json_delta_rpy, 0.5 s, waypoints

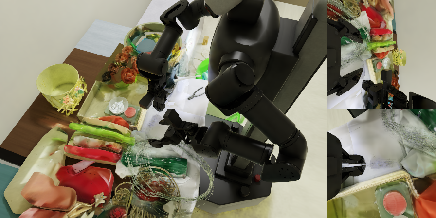R 309 36 36, -1 1 -100, 98 -21 -1, 2. L 263 233 173, 80 -11 -59, -15 -99 -1, 92. Camera 14 756 1264, 19 -50 -84, -94 -35 0

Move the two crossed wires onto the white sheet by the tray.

{"right": {"position": {"x": 26.6, "y": -1.6, "z": -12.4}, "rotation": {"roll": -0.5, "pitch": -0.9, "yaw": 5.4}, "grip": 0.00}}
